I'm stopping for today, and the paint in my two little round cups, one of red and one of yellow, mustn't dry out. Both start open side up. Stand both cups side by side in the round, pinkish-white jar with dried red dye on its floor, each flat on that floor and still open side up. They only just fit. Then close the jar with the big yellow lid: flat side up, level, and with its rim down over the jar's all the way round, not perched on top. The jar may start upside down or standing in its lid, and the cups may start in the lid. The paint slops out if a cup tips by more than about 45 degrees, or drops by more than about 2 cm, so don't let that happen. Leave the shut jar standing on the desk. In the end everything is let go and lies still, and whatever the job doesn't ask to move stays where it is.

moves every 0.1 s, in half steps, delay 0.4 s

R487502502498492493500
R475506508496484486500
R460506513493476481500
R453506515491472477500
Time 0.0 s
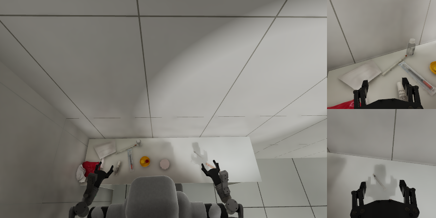C561 R578771304472528592596500529072e579718173 L418772300526528592596501472072e421718168

R452504517492470475500e542508525
R452504517494470474500e544512529
R450504518494470474500
R448504518492470475500
R446504517492470475500
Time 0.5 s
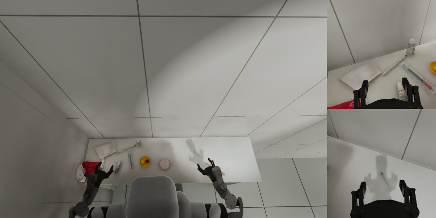C561 R570773305461539584588488546072e586718176 L418772300526528592596501472072e421718168

R447504516492468475500
R447504516492468475500
R449504517492468475500
R446504517492468475500
R447506516494468474500
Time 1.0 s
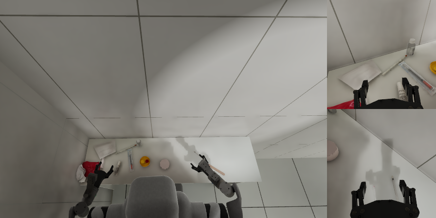C561 R558776309453556568568474568072e600720187 L418772300526528592596501472072e421718168

R448504511494468474500
R449504507492468475500
R448504500492468475500
R451506495494468474500
R453504494494468474500
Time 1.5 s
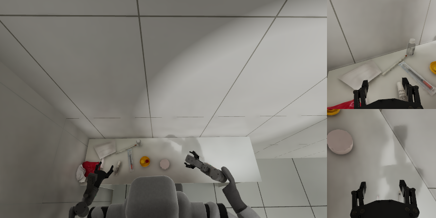C561 R546779312452572549541469586072e617719210 L418772300526528592596501472072e421718168

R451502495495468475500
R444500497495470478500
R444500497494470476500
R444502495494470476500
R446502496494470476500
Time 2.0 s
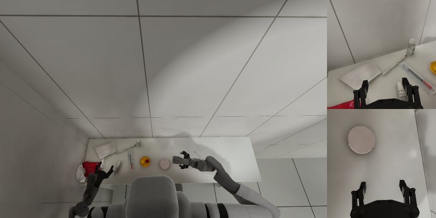C561 R535783309460587529508472596072e622718239 L418772300526528592596501472072e421718168

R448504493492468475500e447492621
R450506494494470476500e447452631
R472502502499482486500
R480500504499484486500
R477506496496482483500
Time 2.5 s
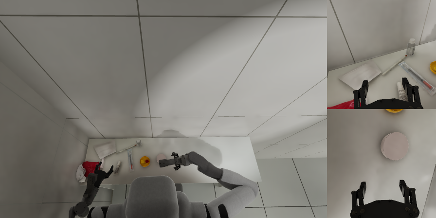C561 R522785306475596513477481595072e611728264 L418772300526528592596501472072e421718168

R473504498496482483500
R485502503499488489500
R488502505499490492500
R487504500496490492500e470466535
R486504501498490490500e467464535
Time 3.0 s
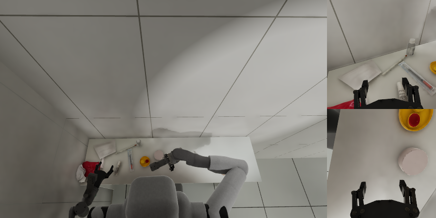C561 R514787304488599504458491590072e601720286 L418772300526528592596501472072e421718168

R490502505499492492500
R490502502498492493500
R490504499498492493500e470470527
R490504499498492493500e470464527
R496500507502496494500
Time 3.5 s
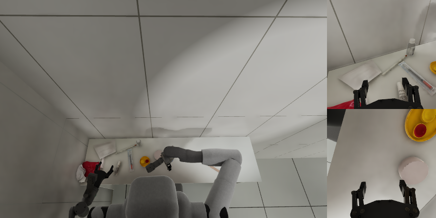C561 R511788304496600501449497586072e592712296 L418772300526528592596501472072e421718168

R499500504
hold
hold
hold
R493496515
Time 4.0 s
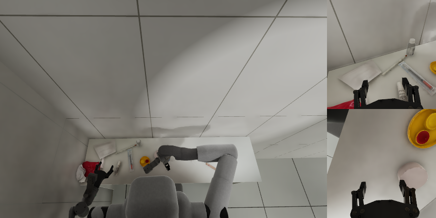C561 R509788304501600500445501583072e586707300 L418772300526528592596501472072e421718168

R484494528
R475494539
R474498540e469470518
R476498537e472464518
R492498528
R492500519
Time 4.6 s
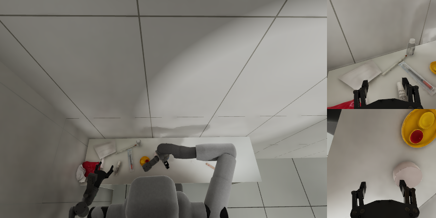C561 R507788307501600500445500583072e584706301 L418772300526528592596501472072e421718168

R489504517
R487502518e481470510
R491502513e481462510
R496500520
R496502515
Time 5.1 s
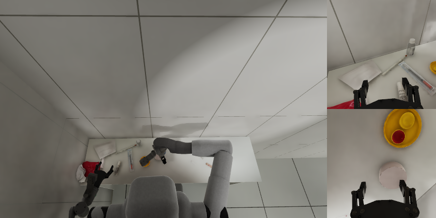C561 R502788314501600500445500583072e579702304 L418772300526528592596501472072e421718168

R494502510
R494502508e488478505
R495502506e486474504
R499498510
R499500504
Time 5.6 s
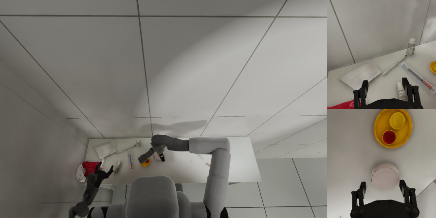C561 R500788318501600500445500583072e575698306 L418772300526528592596501472072e421718168

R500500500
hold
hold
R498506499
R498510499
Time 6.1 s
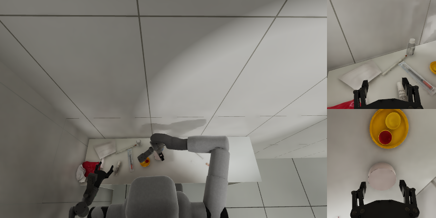C561 R499789319501600500445500583072e573695307 L418772300526528592596501472072e421718168

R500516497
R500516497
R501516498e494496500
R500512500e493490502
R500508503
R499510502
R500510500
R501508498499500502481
